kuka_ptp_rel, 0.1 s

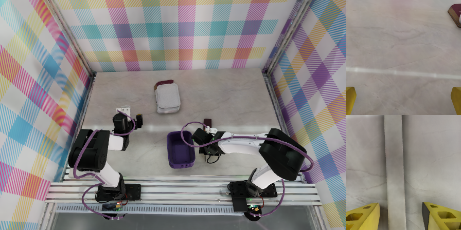R joints 52 89 40 -30 16 57, 201 -126 13, 33 -4 -94, -11 -99 0, 42. L joints -5 92 22 41 -6 -4, 381 288 57, 87 3 -50, 4 -100 1, 93. Camera -159 26 947, 52 2 -85, -1 -100 -4

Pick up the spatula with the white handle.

R: PTP_REL {A1 -0.12, A2 0.01, A3 0.26, A4 -0.25, A5 0.02, A6 -0.03}
R: GRIP(36.7)
